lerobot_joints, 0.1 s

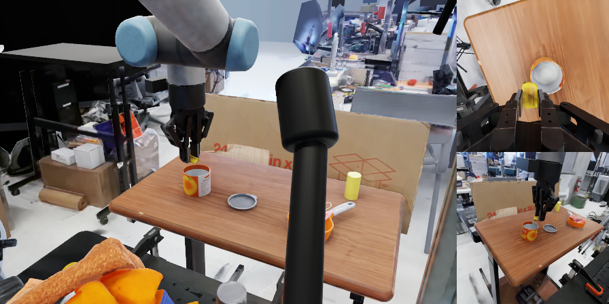R joints -177 -66 100 -124 -90 -75, 588 165 117, 0 0 -100, 98 -21 0, 19. Camera 3 -262 446, 79 45 -42, 49 -87 0
{"j1.pos": -177.0, "j2.pos": -65.9, "j3.pos": 100.2, "j4.pos": -123.9, "j5.pos": -90.0, "j6.pos": -74.7, "grip.pos": 23}

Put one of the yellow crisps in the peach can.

{"j1.pos": -177.9, "j2.pos": -63.8, "j3.pos": 96.2, "j4.pos": -122.1, "j5.pos": -90.1, "j6.pos": -75.5, "grip.pos": 9}
